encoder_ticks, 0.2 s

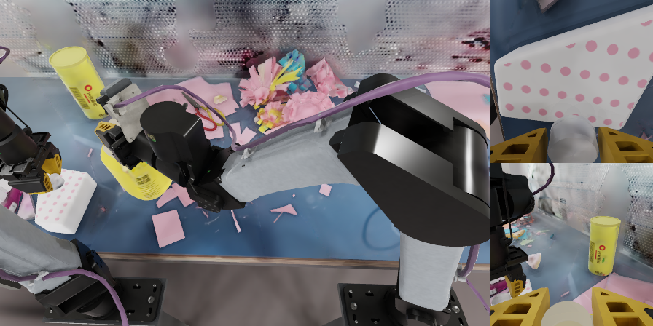R joints 68 113 66 45 12 0, 246 245 233, 56 83 -2, 83 -56 1, 25. L joints 37 90 65 -68 0 -58, 205 420 101, -5 -4 -100, 99 9 -5, 31. Camera -83 -3 566, 59 4 -81, 3 -100 -2
2819,3329,2804,2560,2182,2047,25,2466,3077,2788,1274,2052,1385,31

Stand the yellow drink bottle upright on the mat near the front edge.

2778,3230,2657,2657,2134,2048,0,2476,3090,2733,1378,2051,1395,0
